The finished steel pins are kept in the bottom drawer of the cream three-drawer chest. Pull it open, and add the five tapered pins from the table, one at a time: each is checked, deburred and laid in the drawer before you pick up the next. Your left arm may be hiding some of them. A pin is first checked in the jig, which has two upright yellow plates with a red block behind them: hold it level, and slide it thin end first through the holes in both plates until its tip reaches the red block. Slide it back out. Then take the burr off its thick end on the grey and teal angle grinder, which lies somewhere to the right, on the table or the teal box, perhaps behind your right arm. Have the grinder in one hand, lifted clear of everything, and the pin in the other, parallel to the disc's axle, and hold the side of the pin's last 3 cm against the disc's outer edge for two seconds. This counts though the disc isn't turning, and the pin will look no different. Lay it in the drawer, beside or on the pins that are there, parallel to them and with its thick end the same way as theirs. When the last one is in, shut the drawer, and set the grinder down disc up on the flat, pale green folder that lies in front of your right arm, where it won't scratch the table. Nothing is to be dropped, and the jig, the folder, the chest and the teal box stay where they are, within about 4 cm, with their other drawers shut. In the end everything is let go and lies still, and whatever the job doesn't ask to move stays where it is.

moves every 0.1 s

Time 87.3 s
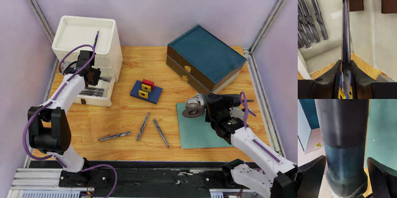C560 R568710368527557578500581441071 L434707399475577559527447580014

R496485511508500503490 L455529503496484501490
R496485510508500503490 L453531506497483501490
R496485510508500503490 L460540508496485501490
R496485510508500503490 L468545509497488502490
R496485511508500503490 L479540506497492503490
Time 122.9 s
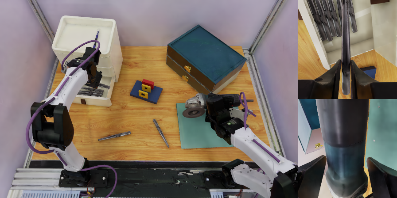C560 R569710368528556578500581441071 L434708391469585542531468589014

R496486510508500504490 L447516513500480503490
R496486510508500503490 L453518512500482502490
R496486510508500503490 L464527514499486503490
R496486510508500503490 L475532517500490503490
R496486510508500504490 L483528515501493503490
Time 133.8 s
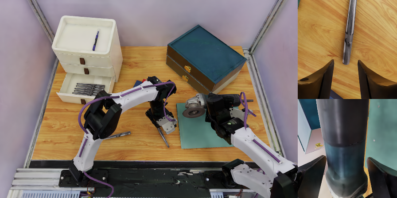C560 R569710368527557578500581441071 L510732352517594470414499449037

R496485510508500503490 L510497480492510497500
R496485510508500503490 L507495482492507497500
R496485510508500503490 L507494484492504497500
R496485510508500503490 L507494484493504497500
R496485510508500503490 L507494484493503497500
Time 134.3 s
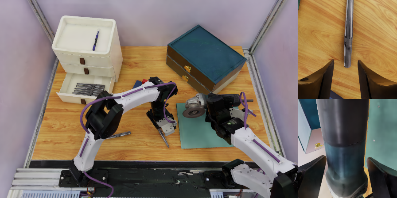C560 R569710368527557578500581441071 L510732351515593468411499454037

R496485510508500503490 L506495486493502497500
R496485510508500503490 L505497489494501498500
R496485511508500503490 L503499493496501499500
R496485511508500503490 L501500497
R496485511508500504490
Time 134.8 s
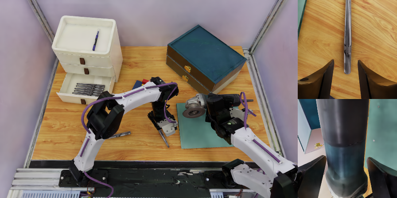C560 R569710368527557578501581441071 L512731347517591461410498456037

R496485511508500504490
R496485511508500504490
R495485510508500504490
R494485510508500504490
R494485510508500504490
R495485511508500504490
R496485511508500504490 L500505499
R496485511508500504490 L500510497
R495485510508500504490 L500516496
R494485510508500504490 L499522494
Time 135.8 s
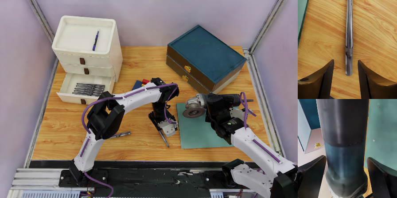C560 R569710368527557578501581441071 L513732347517591462410499457037

R494485510508500504490 L497523494
R495485511508500504490 L497518496
R496485511508500504490 L498517498
R496485511508500504490 L497516498
R495485510508500504490 L497517498
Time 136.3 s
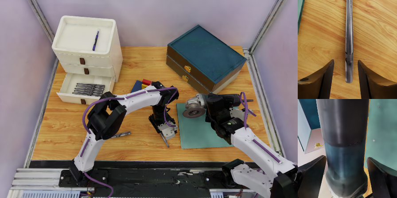C560 R569710368527557578501581441071 L513736346518591462410500457037

R494485510508500504490 L496519497
R495485510508500504490 L496519497
R495485510508500504490 L495518497
R496485510508500503490 L495514497
R495485510508500503490 L495511497
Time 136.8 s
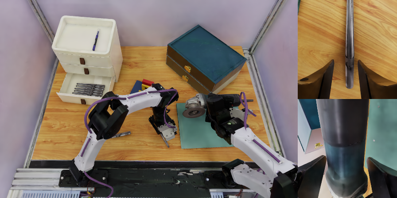C560 R569710368527557578500581441071 L513740346518591462410500457037

R495485510508500503490 L495509497
R496485510508500503490 L494509496
R496485510508500503490 L494509496
R496485510508500503490 L494509496
R496485510508500503490 L495507497
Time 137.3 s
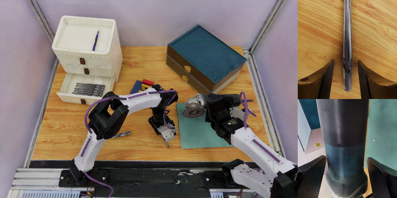C560 R569710368527557578500581441071 L512741346517591462410499457037

R496486510508500503490 L498504499
R496486510508500503490 L499502500
R496485510508500503490 L499502500
R496485510508500503490 L499502500501500500463
R496486510508500503490 L499502500501500500463
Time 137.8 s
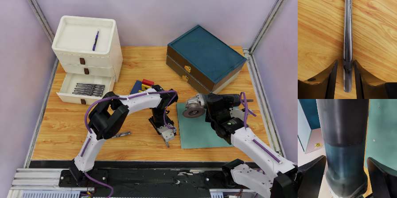C560 R569710368527557578500581441071 L513742346518591462410499456019

R496485510508500503490 L497502499500500501475
R496485510508500503490 L497502499500500501487
R496485510508500503490 L497502499500500501487
R496486510508500503490 L497502499500500501487
R496486510508500503490 L497489499
R496485510508500503490 L497477500
R496486510508500503490 L494470502500493500490
R496485510508500503490 L491464504500487500490
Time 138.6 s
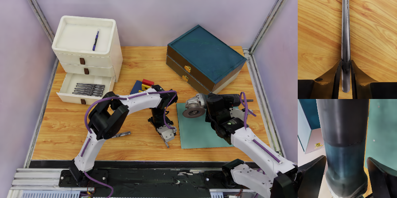C560 R569710368527557578500581441071 L511741344516591461411496454014

R496485510508500503490 L491463509502479498490
R496485510508500503490 L490463512503474497490
R496486510508500503490 L488466512503471497490
R496486510508500503490 L489471515503470496490
R496485510508500503490 L491474516503469496490
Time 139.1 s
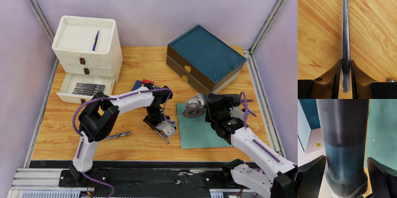C560 R569710368527557578500581441071 L506736345523591466428493431014

R496485510508500503490 L492474516504469495490
R496486510508500503490 L493473517504469495490
R496486510508500503490 L494472518505469494490
R496486510508500503490 L494473519506468495490
R496485510508500503490 L493475520506468495490
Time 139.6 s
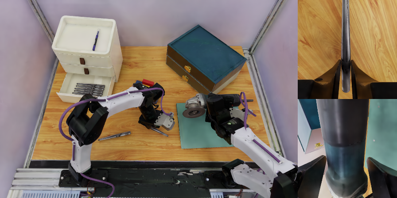C560 R569710368527557578500581441071 L500733346532592476456492411014

R496486510508500503490 L492476520506468496490
R496486510508500503490 L492477522507468495490
R496486510508500503490 L492478523507468495490
R496486510508500504490 L492478523508468495490
R496485511508500504490 L493479523508468495490
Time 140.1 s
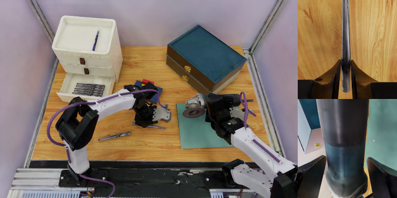C560 R569710368527557578500581441071 L495731348536593489490492401014

R496486510508500504490 L492479524508468495490
R496485510508500504490 L492480525508468495490
R496486510508500504490 L492481525508468495490
R496485511508500504490 L492482526509468496490
R495485510508500504490 L492482525509468496490
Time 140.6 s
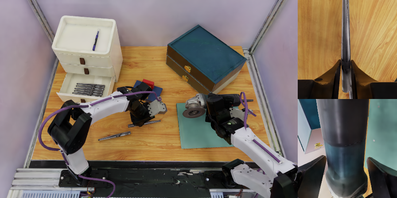C560 R569710368527557578500581441071 L490731350535594503525494403014

R495485510508500504490 L491483526509467495490
R494486510508500504490 L491483526509467495490
R496486510508500504490 L490484527510467495490
R495485510508500504490 L491484527510467495490
R496486510508500504490 L491484527510467496490
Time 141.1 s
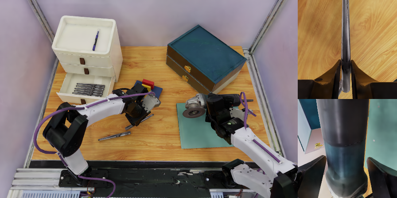C560 R569710368527557578500581441071 L484732352529595515557496418014

R495486510508500504490 L490484528510467496490
R495486510508500504490 L490484528511467496490
R495485510508500504490 L489485528511467496490
R495485510508500504490 L490485528511469496490
R496485510508500503490 L491484529511470496490
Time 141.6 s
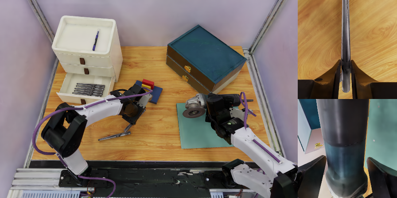C560 R569710368527557578500581441071 L480734354520595524580498440014

R495485510508500503490 L495483531511475496490
R495486510508500503490 L497484532511479496490
R496486511508500503490 L501484533510486496490
R496485511508500504490 L505484534510490496490
R496486511508500504490 L507484534510493497490
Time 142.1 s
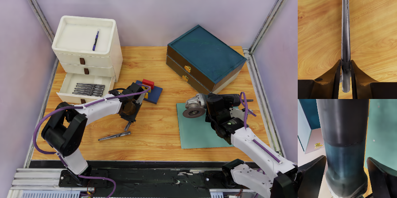C560 R569710368527557578500581441071 L477734357514595528590499457014

R495485510508500503490 L510482535510495497490
R494485510508500503490 L511480536511496496490
R495485510508500503490 L510480536511497496490
R496486511508500504490 L508481534510497497490
R496485511508500504490 L507481531510497497490
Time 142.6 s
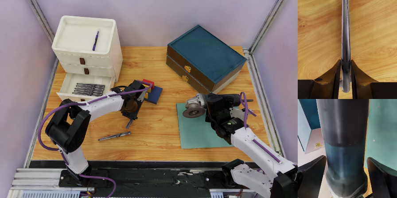C560 R569710368527557578500581441071 L479735360514595529591499459014

R496485511508500504490 L507480529510498497490
R495486510508500503490 L506480526510498497490
R495486510508500503490 L505480526510498497490
R495485510508500503490 L505481526510498497490
R496486510508500503490 L505481526510498497490
R496486510508500504490 L505482523509498497490
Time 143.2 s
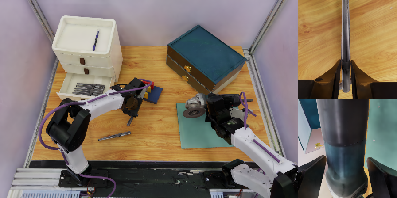C560 R569710368527557578500581441071 L480733364514593533592500461014

R496486511508500504490 L504487517507499498490
R496486510508500503490 L502493508504500499490
R496485510508500503490 L501496503
R495485510508500503490 L500497501
R496485511508500504490 L500498500
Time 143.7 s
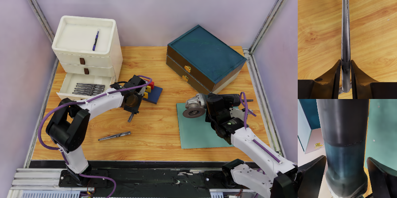C560 R569710368527557578500581441071 L481731367515592537592501461014

R496485511508500504490 L500498500
R496486510508500503490 L500498500
R495486510508500503490 L500498500
R495485510508500503490 L500498500
R496485511508500504490
R496486511508500504490
R496485511508500503490 L501498499
R494485510508500503490
R495485510508500503490
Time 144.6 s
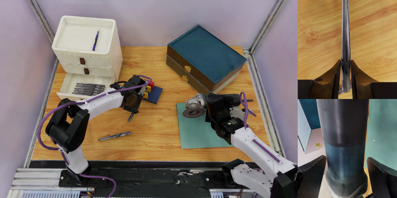C560 R569710368527557578500581441071 L480730368515592537592501461014

R496485511508500504490
R496486510508500503490
R496485511508500503490
R495486510508500504490 L501501501
R496486510508500504490 L502501503
R496485511508500503490 L503501506
R496486510508500503490 L504501508
R495485510508500504490 L505502509
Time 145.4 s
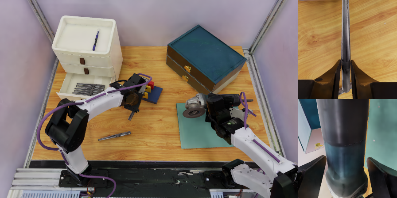C560 R569710368527557578500581441071 L481728369516591539592500461014

R495485510508500504490 L504506508
R496486510508500503490 L503509508
R496485510508500503490 L504509511
R496486510508500503490 L506509513
R496486510508500503490 L506507514
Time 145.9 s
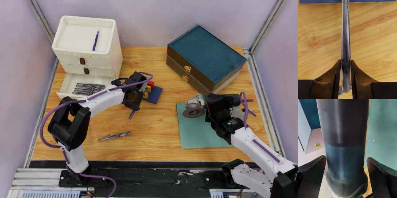C560 R569710368527557578500581441071 L482728371515592537592500461014

R496485510508500504490 L506506514
R496486510508500503490 L506506513
R496485510508500503490 L506506512
R495486510508500503490 L506506512
R496486510508500504490 L506506512
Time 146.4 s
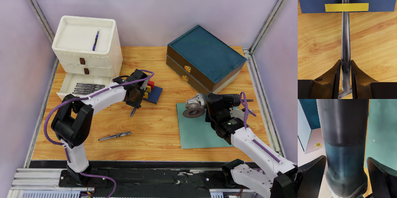C560 R569710368527557578500581441071 L483729374515591538592500461014

R496485511508500504490 L505506512
R496485511508500504490 L505506512
R495486510508500503490 L505506512
R494486510508500503490 L505505511
R495485510508500503490 L506505512
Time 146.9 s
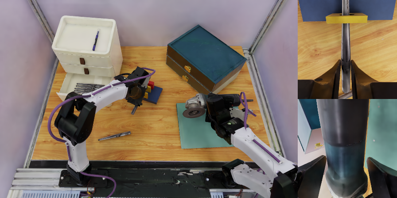C560 R569710368527557578500581441071 L484729377515591537592500461014

R496486511508500503490 L506505512
R496486510508500504490 L505505512
R496485510508500504490 L506505513
R496485511508500503490 L506505513
R495486510508500503490 L506505513
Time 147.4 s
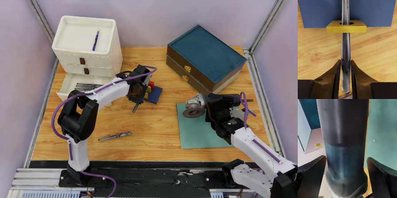C560 R569710368527557578500581441071 L486729379515592537592500461014

R495486510508500503490 L506505513
R496486510508500504490 L505505513
R496485511508500503490 L505504512
R496486510508500503490 L505504513
R495485510508500504490 L506504514
